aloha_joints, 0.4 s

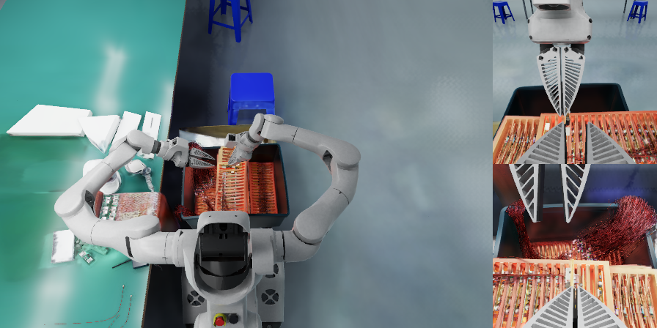R joints 35 -45 -90 -110 45 -55 46, 472 4 12, 0 41 -91, 100 0 0, 1. L joints 2 76 62 -104 -49 5 -62, 449 91 62, 0 -85 -53, -100 1 0, 23. Camera -178 -40 1203, 48 -2 -88, -2 -100 2
[0.033, 1.321, 1.080, -1.815, -0.853, 0.083, -1.083, 0.19, 0.610, -0.785, -1.569, -1.924, 0.783, -0.954, 0.795, 0.01]

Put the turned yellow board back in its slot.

[0.130, 1.392, 1.082, -1.877, -0.970, -0.067, -1.031, 0.20, 0.471, -1.164, -1.504, -2.083, 0.870, -0.566, 0.792, 0.00]
